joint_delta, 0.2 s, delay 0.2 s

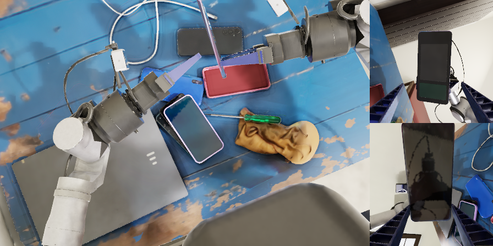R joints -21 -52 14 -79 -135 71 -117, 388 -153 222, 26 95 -16, 32 -24 -91, 75. L joints -30 20 -28 -73 134 47 123, 415 -95 225, 30 -94 13, -28 5 96, 103. Camera 180 19 997, 15 -6 -99, -38 -93 0

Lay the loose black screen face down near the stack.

R556543474488452467505459 L510450525552531529538501
